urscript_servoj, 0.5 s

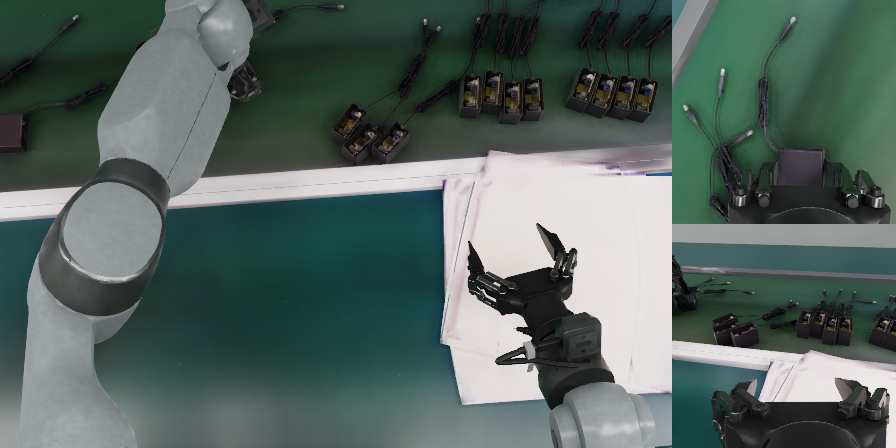R joints -95 80 33 120 6 -30 -6, 416 -205 103, 81 15 -57, 18 -98 0, 89. L joints -10 -88 89 -18 -52 31 37, 698 119 22, 26 -6 -96, -86 -47 -20, 52. Camera 166 25 1252, 24 -2 -97, -8 -100 0
servoj([-1.6524, 1.3910, 0.5690, 2.0863, 0.1055, -0.5280, -0.1112]) # right
rq_move(0) # right
servoj([-0.1716, -1.5367, 1.5586, -0.3183, -0.9074, 0.5418, 0.6463]) # left
rq_move(105) # left

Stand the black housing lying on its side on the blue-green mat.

servoj([-0.2683, -1.4514, 1.5412, -0.5244, -0.9271, 0.6337, 0.6029]) # left
rq_move(222) # left
